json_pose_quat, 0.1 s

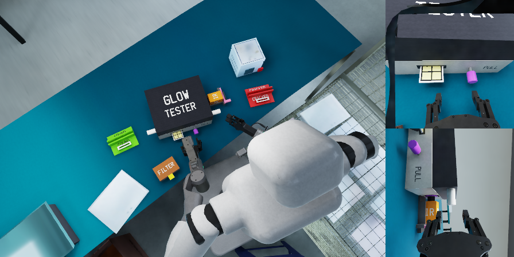R 330 -84 112, 85 53 -3, 4 -1 100, 41. L 314 120 49, 77 -20 -61, -14 -98 15, 60. Camera 64 237 1263, 24 -12 -96, -43 -90 1
{"right": {"position": [0.330, -0.084, 0.112], "rotation": [0.328, 0.358, 0.622, 0.614], "gripper": 0.041}, "left": {"position": [0.314, 0.120, 0.049], "rotation": [0.098, 0.897, -0.029, 0.430], "gripper": 0.060}}

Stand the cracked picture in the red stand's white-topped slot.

{"right": {"position": [0.331, -0.084, 0.112], "rotation": [0.328, 0.357, 0.622, 0.614], "gripper": 0.042}, "left": {"position": [0.321, 0.131, 0.053], "rotation": [0.079, 0.897, -0.039, 0.434], "gripper": 0.059}}
